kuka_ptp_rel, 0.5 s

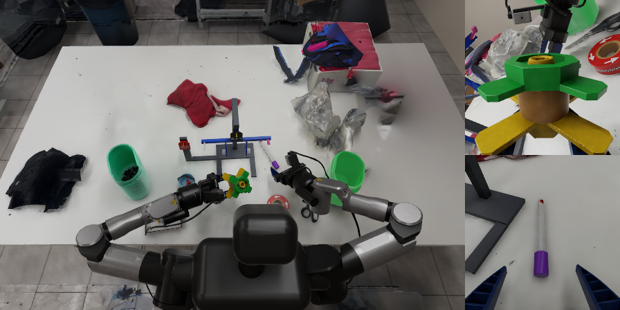R joints -68 -91 73 -134 -27 37 -16, 464 -166 58, 75 36 -56, 43 -90 -1, 80. L joints -31 87 -40 -135 -43 -6 13, 355 42 126, 40 -88 -24, -78 -19 -60, 44. Camera -125 43 1157, 51 0 -86, -1 -100 -1

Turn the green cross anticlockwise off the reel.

R: GRIP(79.6)
L: PTP_REL {A1 0.60, A2 3.12, A3 4.66, A4 2.14, A5 2.60, A6 -11.58, A7 -10.92}
L: GRIP(19.8)
